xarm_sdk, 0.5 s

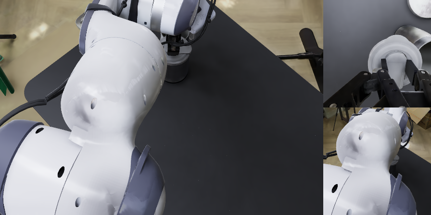R 570 326 285, -3 0 -100, 67 74 -2, 34. Camera 199 -67 1169, 25 29 -92, 76 -65 0
arm.set_servo_cartesian([570.1, 326.5, 285.2, -179.1, -1.3, 137.6])
arm.set_gripper_position(329)

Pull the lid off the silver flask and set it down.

arm.set_servo_cartesian([492.3, 261.0, 157.9, -180.0, -0.3, 137.5])
arm.set_gripper_position(0)
